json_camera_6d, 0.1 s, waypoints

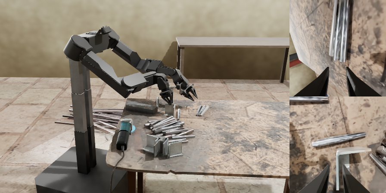R 171 40 1992, 37 91 20, -33 33 -89, 23. L 345 13 2085, 65 76 3, -68 56 46, 30. Camera 804, 0 -94 -34
{"right": {"position": [0.171, 0.040, 1.992], "rotation": [0.869, -0.265, -0.418, -0.327, 0.326, -0.887], "gripper": 0.023}, "left": {"position": [0.345, 0.013, 2.085], "rotation": [-0.334, 0.322, -0.886, -0.684, 0.564, 0.462], "gripper": 0.030}}

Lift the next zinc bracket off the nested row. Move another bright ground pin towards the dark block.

{"right": {"position": [0.167, 0.001, 1.953], "rotation": [0.860, -0.307, -0.407, -0.308, 0.323, -0.895], "gripper": 0.024}, "left": {"position": [0.341, 0.023, 2.073], "rotation": [-0.337, 0.320, -0.886, -0.686, 0.561, 0.463], "gripper": 0.032}}
